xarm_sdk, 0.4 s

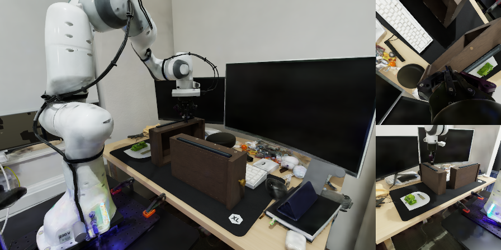R 561 90 210, -1 0 -100, -65 76 1, 6. Camera -164 -589 488, 70 65 -29, 67 -74 -3
arm.set_servo_cartesian([561.1, 90.3, 210.5, 179.7, -0.4, -139.2])
arm.set_gripper_position(59)

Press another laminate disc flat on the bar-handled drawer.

arm.set_servo_cartesian([564.9, 91.3, 208.3, 180.0, 0.2, -139.0])
arm.set_gripper_position(0)
